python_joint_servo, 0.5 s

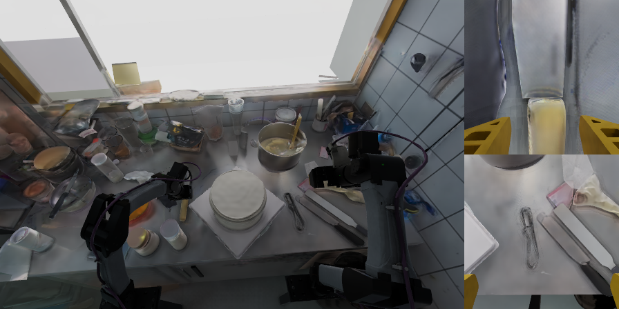R joints -14 76 97 -84 -7 -11, 267 -386 314, 47 1 -88, -1 -100 -1, 93. L joints -23 115 78 -36 -6 -24, 403 180 38, 31 -2 -95, 2 -100 3, 46. Camera -75 -54 880, 65 -2 -76, -7 -100 -3
right.servo_j([-0.241, 1.325, 1.693, -1.466, -0.115, -0.198])
right.gripper.move(0.093)
left.servo_j([-0.409, 2.015, 1.367, -0.629, -0.099, -0.426])
left.gripper.move(0.046)

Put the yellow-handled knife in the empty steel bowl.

left.servo_j([-0.426, 2.059, 1.352, -0.599, -0.130, -0.417])
left.gripper.move(0.047)
